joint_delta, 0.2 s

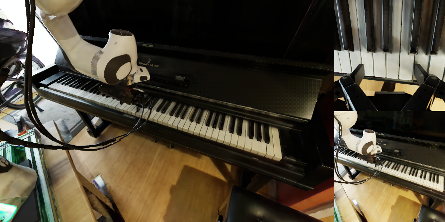R joints -34 32 37 -139 -27 160 0, 448 107 6, -8 17 -98, 41 -89 -19, 88. Camera 271 -411 476, 43 56 -70, 76 -65 -5

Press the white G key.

R512507488506491502501500
